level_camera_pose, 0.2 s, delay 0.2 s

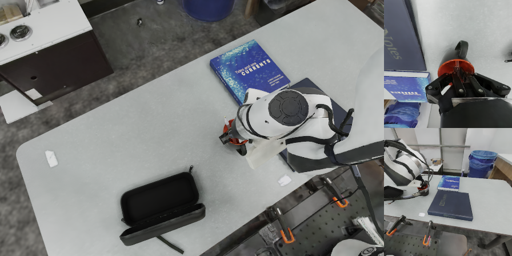R 127 709 282, -15 96 24, -83 0 -56, 11. Camera 768, 0 92 39, 100 0 0
R532677320485596524417500444011

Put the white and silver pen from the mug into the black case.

R532666320485596523417500444000
